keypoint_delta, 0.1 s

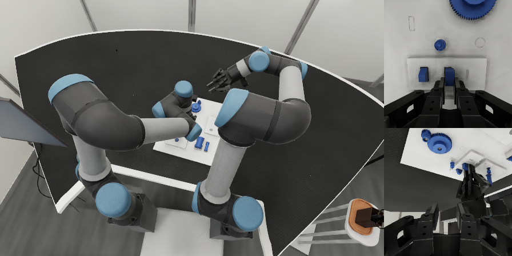R 117 859 688, -79 58 -19, 24 0 -97, 26. L -18 1023 584, 0 100 1, 96 1 -28, 11. Camera 1061, 2 88 47, 100 -2 0

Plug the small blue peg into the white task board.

R500500500498500505500500496 L500500500492499502508500497
